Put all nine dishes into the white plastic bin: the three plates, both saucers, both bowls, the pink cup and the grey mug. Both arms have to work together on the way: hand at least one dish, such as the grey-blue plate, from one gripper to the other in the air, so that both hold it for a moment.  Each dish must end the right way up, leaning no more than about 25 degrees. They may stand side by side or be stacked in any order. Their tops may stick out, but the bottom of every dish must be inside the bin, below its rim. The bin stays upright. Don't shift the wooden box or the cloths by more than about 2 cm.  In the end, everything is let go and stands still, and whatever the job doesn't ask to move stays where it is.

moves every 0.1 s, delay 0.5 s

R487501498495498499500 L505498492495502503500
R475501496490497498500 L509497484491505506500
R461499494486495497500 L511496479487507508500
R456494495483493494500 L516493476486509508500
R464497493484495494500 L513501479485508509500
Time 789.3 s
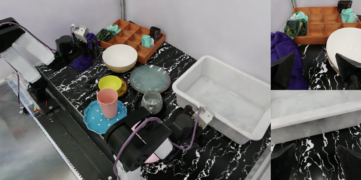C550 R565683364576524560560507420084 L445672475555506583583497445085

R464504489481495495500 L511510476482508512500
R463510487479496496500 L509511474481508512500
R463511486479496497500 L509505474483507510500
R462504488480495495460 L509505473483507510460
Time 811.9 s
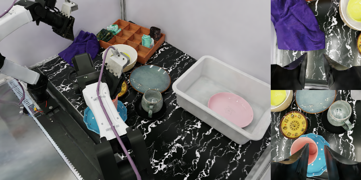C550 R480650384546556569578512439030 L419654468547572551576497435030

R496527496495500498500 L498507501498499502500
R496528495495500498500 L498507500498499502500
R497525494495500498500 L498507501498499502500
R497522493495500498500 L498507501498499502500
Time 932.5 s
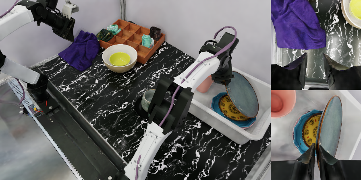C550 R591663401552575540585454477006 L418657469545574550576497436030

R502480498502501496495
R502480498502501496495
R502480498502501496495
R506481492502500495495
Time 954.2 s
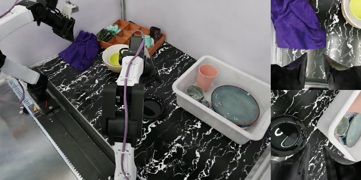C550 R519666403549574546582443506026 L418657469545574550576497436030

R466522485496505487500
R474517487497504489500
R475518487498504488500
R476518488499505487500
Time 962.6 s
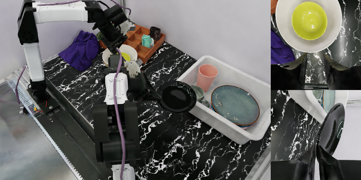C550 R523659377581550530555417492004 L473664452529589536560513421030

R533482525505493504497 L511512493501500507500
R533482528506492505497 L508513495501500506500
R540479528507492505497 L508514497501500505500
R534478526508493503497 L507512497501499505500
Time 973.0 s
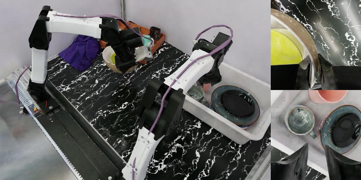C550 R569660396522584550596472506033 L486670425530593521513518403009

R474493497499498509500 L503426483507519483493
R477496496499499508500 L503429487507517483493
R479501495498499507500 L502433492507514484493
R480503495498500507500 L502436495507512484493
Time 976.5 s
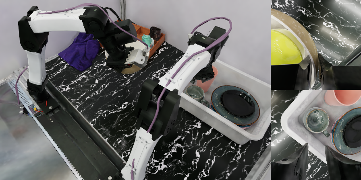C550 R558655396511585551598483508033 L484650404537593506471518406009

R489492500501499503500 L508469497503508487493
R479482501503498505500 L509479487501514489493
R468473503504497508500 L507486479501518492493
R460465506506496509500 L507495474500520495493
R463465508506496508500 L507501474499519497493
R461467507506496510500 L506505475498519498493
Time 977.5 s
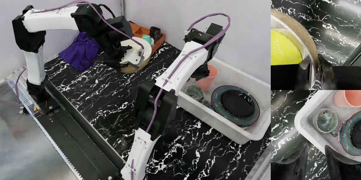C550 R550650396503585553599491510033 L483645400543590503458522412009

R462482508502495513500 L500510474498519502493
R466488508500495513500 L501509477498517502493
R472498507497495513500 L502509481498514502493
R476500507497495512500 L502509484498513502493
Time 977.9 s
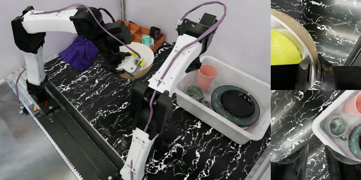C550 R539641398493582557599499514033 L482647394540591496445521419009

R479501506497495510500 L504509485498511501493
R481502504497496509500 L505509486498510501493
R487502504498497506500 L506509487498507500493
R491508505498498505500 L506509489497506500493
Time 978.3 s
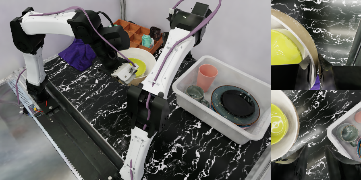C550 R528632399483577561598507519033 L481647388538592490432520429009

R494513506497498504500 L507509491497504500493
R496516508498498503500 L507509492497503500493
R497512510 L507509492497503500493
R497511512 L507509492497503500493
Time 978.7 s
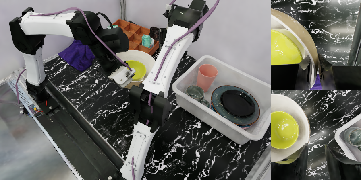C550 R522629401475576560596514523033 L480647386535593487427519435009

R499503512504499500500 L507509492497503500493
R500497511505499499500 L507509492497503500493
R501495509505499499500 L507509493497503500493
R500495507504499499500 L507508493497502500493
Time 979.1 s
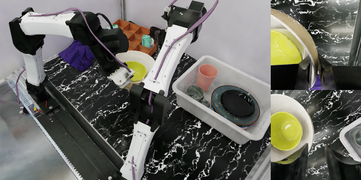C550 R520633400471578556595519523033 L480647386535593487426519436009

R500496507504499499500 L508506494
R500496507504499499500 L508505495
R500496506504499499500 L509504496
R500496506503499500500 L509504496
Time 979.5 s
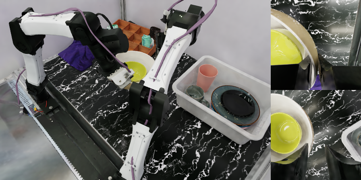C550 R520635401470578555595520523033 L480648386535593486425519437009

R499497506 L509504496
R500497506 L508504496
R500497506 L508504496
R500497506 L508503496
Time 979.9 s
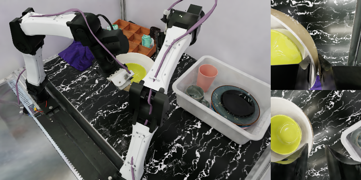C550 R520635402470577556595520523033 L480649385534593485424517437009

R500498506 L507503497
R500498505 L506503497
R500499506 L506503497
R500499505 L506503497
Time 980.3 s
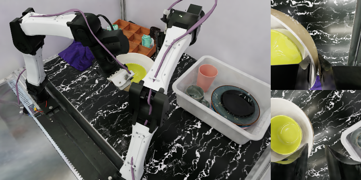C550 R520635402470577556595520523033 L480649385534593485424517437009

R500499505 L506503497
R500499505 L506503497
R500499505 L506503497
R500499506 L505503498
R500499506 L504502498
R500499505 L502501499
R500499505
R500499505
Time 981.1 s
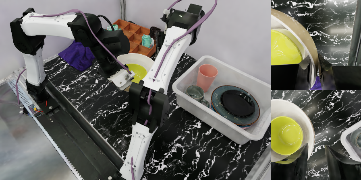C550 R520635402470577556595520524033 L481649384534593484424517437009

R500499505
R500499505
R496507506500500500500
R492515507499500499500
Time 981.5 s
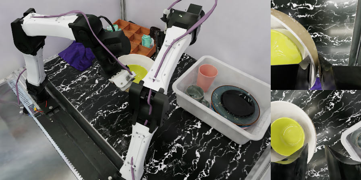C550 R520635402470577557595520524033 L482650384535592484424517437009

R492516507
R494515507499500498500
R500510507502501497500
R503512505501501497500
R502512504501501497500
R503508505501501496500
R502508504501501496500
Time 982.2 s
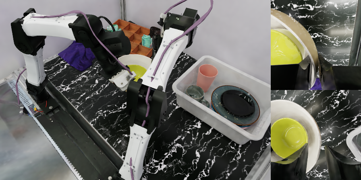C550 R516639402467578553594523524033 L482650384535592483424517437009

R502507503501501496500
R503509502501501497500
R503508502502501497500
R504505503502501497500
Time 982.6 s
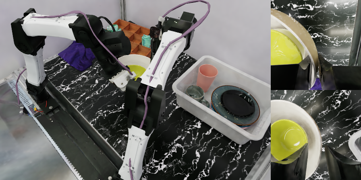C550 R515643403467578553594524524033 L482650384535592483424517437009

R504503503502501497500
R504500503502501497467
R504500502501501497467
R503500501500501497478
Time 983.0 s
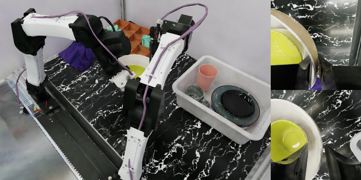C550 R514645403467578553594524524033 L482650384535592483424517437009

hold
R499498500501499499495
R499498500501499499495
hold
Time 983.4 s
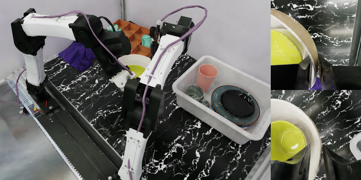C550 R515646404468578554595522524014 L482650384535592483424517437009

R499498500
hold
hold
hold
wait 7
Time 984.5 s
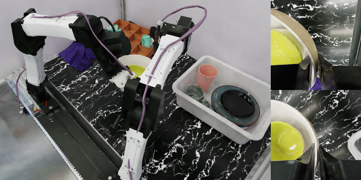C550 R516647404470578554595521523006 L482650384535592483424517437009

R496494501502499502496 L493500499501501500525
R493489502504499503496 L487501497501501500525
R491485502505499504496 L480503496501500501523
R487479502506500508496 L466510493499499506500
R485474503507501510495 L466508492499498511500
R484471503508501511496 L468504492498496515500
R484469503508501511495 L470496496499494516500
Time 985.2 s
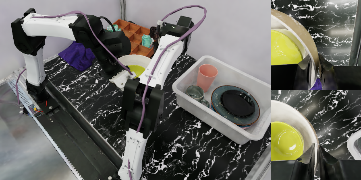C550 R516647404471579554595519524006 L483649384537591484424520438020

R483468503509501512495 L467490501500493517500
R495465501510506510495 L456497509501491518500
R507463499510511509495 L445505517501490520500
R510463498510512509496 L445515516500491521500
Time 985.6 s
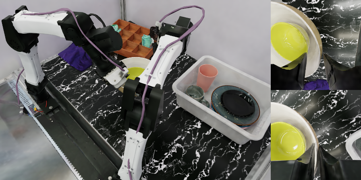C550 R516648404471579554595517525006 L482644384546588485425529440033

R522463496511516509495 L447514514498492518500
R533465495511520508495 L452516511496492515500
R533467496511520507496 L458521509496493515500
R536464497511521506495 L459525510496492516500
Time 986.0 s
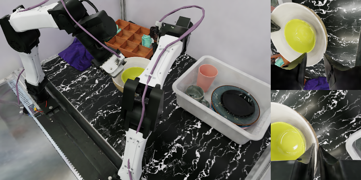C550 R516647404471579554595517525006 L480633385550585487429533438033

R537461498512522505495 L461526510496492516500
R538459498513522504495 L461527509496492516500
R544462499513524504495 L461527509496493516500
R549466501513525503495 L462526508496493515500
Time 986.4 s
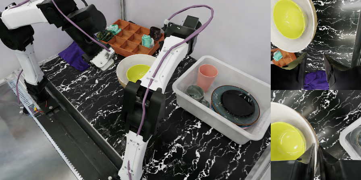C550 R523644402477577559597517516006 L472631389550586489430533437033

R550469502512524503495 L463526508496493515500
R552467502513525503495 L464527506495494515500
R553466502513525502496 L466526505495494516500
R551468504514524502495 L469526503495494516500
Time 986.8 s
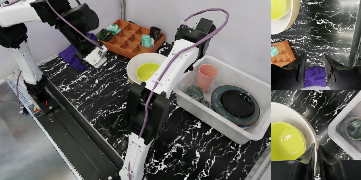C550 R534643399486576563598518500006 L465632393549587490431532435033

R554471503514524502495 L473525499495495516500
R556472503514525502495 L476525496495496516500
R554471503514524501495 L478524495495496516500
R557469503515525499496 L479523495495496516500
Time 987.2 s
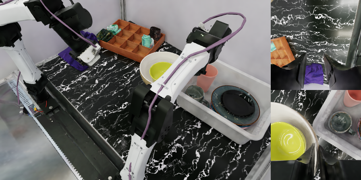C550 R547641395498576565597518482006 L460633396549587492432531433033

R559468502516525498495 L479523495495496516500
R556467503516524498495 L479523495495496515500
R559467502517525497495 L479523495495496515500
R562468501517526496495 L479523495495496516500
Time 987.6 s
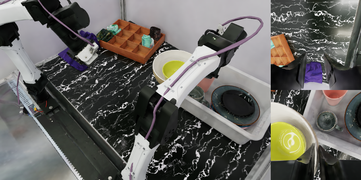C550 R559640392510575565592519465006 L458634398549587492433531433033

R559468501517525496495 L479523495495496516500
R562469500518525495496 L479523495495496516500
R565469500518526493495 L479523494495496516500
R562468500518525493495 L479523495495496515500
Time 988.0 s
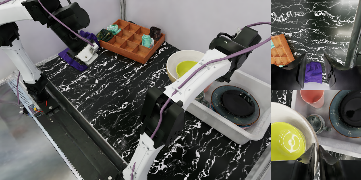C550 R571640389521575563584519449006 L458634398549587492433531433033

R565469499518526491495 L479523495495496516500
R567470499518526490495 L479523495495496516500
R565470499519525489496 L479522495495496516500
R566473499518526489495 L479522495495496515500
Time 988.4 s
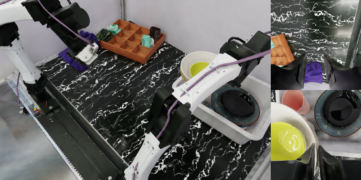C550 R583642385531575558573520435006 L458634398549587492433531433033

R568476499518527488495 L479522495495496516500
R565474500518525487495 L479522495495496516500
R561477501518523487495 L479522495495496516500
R557477502518521487495 L479522495495496516500
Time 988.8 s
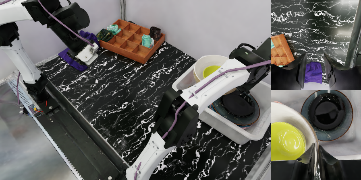C550 R594647381541575552560520423006 L458634398549587492433531433033

R552476503517519487495 L479522495495496515500
R548477505517517487495 L479522495496497515500
R543478506516515488495 L481520496497497514500
R540479506516514488495 L483517497498498513500
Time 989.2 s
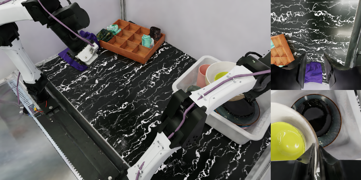C550 R604654378548577543546519413006 L458634398549587492433531433033

R539476506516513488495 L484516497498498512500
R540473506516512487495 L484515498498498512500
R541470507516512486495 L484515498498498512500
R541469507516512486495 L484515498498498512500
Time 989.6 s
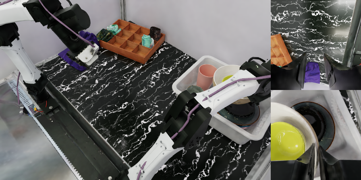C550 R611658376553576538538519409006 L457635397547588491433528431033

R541470506516512486495 L484515498499498511500
R540471506516512487495 L485515498499498511500
R538470506516511487495 L485515498499498511500
R537468506516511487495 L485515499499498511500
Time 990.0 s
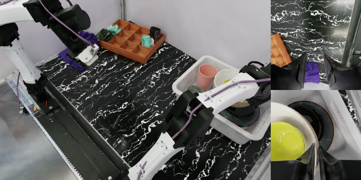C550 R612663376553577535534518408006 L456636397546588490433527431033

R536465507516510486495 L485515498499498511500
R535463507516510486495 L485515498499498511500
R535462508516509486495 L485515498499498511500
R534462507516509486495 L485515498499498511500
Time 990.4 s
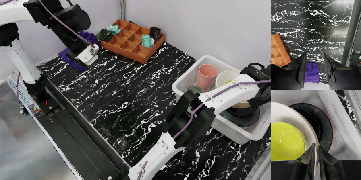C550 R614665376555577534532518407006 L456636397546588490433527431033

R534462508516509486495 L485515498499498511500
R534462508516509486495 L486514499499498510500
R534461507516509486495 L489510499499499508500
R534461507516509486495 L492505500500500505500
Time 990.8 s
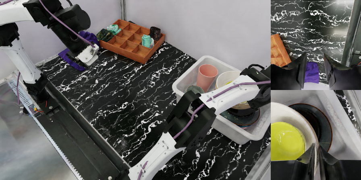C550 R614666375555577533531518407006 L456636397546588490433527431033

R534461507516509486495 L495502499
R534461508516509486495 L497501499
R534461507516509486495 L498501500
R533462508516509486495 L498501500
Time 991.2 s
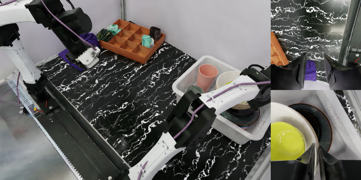C550 R614666375555577533531518407006 L454638397540591490433522429033

R531462509515508486495 L498500500
R529463510515507487495 L498500500
R528464510514507487495 L498500500
R527464510514506487495
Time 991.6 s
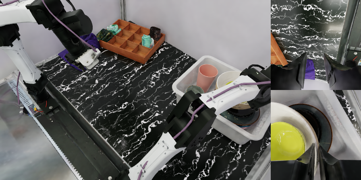C550 R615666375555577533530518406006 L453639397538592490433521429033

R527464510514506487495
R527465510514506487495
R527465510514506487495
R535472510513509487495
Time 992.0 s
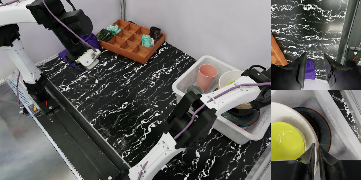C550 R616665375557575533529520406006 L453639397538592490433520429033

R542478510513511486495
R540492507510510488495
R535502504507509490495
R530496502506507490495
R527493501506507490495
R523498500505506492496
R520503499503506493496
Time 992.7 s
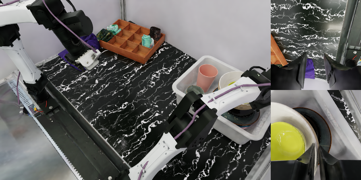C550 R617668375557576532527519406006 L453640397537592491432520429033

R518508497502506495496
R516510495501506496496
R514512494499506497496
R512514493498505498496
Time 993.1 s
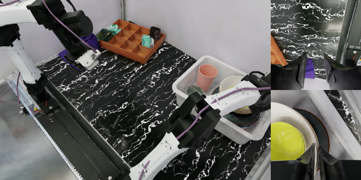C550 R619674374557577529525518405005 L452640397537593490432519429033

R511516493498505498496
R511516493497505498496
R511516493497505498496
R510515493497505498516
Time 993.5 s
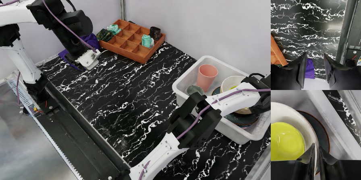C550 R620675375557576530525519405005 L452639397537592490432520429033

R510515493497505498516
R509515493497505499514
R507515492496505500500
R505516491496505501500
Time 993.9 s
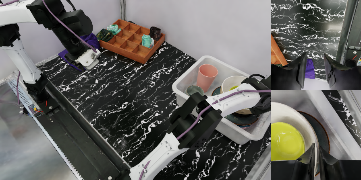C550 R620675375558576531525520405005 L453639397537592490432520429033

R505516491496505501500
R505517491496505501500
R502495487497504501500
R499474483499503501500
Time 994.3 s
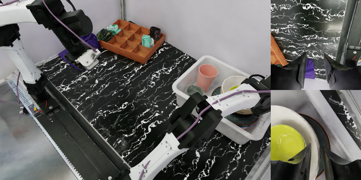C550 R621675375559574532525520405020 L453639397537592490432520429033

R494459477499502500500
R492446471499501498500
R480451475498496495500
R471463484497492492500
R463480492495488492500
R462493497495486491510
R465496502495485489510
